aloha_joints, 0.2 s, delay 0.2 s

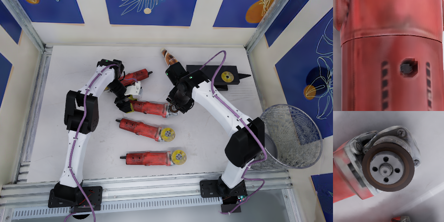R joints 30 109 96 -69 1 71, 342 -110 143, 13 7 -99, -64 -76 -14, 40. L joints -16 148 124 -80 39 86, 397 81 28, -35 -54 -77, -94 20 28, 65. Camera -18 23 925, 39 -10 -91, -6 -99 9
[-0.282, 2.577, 2.171, -1.394, 0.673, 1.506, 0.69, 0.525, 1.903, 1.674, -1.198, 0.009, 1.236, 0.42]

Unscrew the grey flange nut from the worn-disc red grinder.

[-0.282, 2.565, 2.162, -1.387, 0.680, 1.506, 0.69, 0.507, 2.045, 1.717, -1.192, 0.005, 1.238, 0.42]
